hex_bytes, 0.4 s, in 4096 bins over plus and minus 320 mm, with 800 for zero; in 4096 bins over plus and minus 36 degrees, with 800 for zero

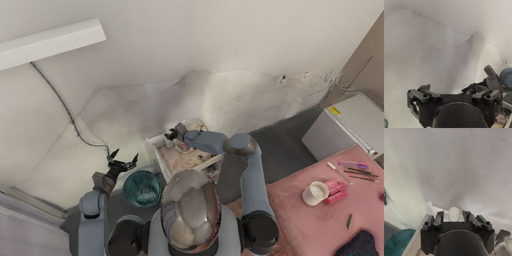R -188 1219 780, -58 61 54, 68 0 74, 44. L -336 971 513, 26 27 93, 96 -3 -26, 103. Camera 1398, -2 83 55, 100 2 0

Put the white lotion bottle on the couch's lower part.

8007FF80E800800800910800800800800800800000
